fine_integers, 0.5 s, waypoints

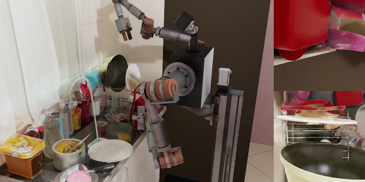R 498 -353 559, -35 5 -93, 1 100 5, 71. L 278 -44 103, 34 -85 -41, 15 -38 91, 72. Camera -372 1655 953, 35 -87 -34, -93 -37 0
49816,-35263,55887,-38,-27802,-656,7140,27769,-4423,10345,19628,3712,2447,7197

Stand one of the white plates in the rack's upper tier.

49817,-35267,55888,-40,-27803,-653,7166,19395,10676,10695,17029,7932,6221,7200
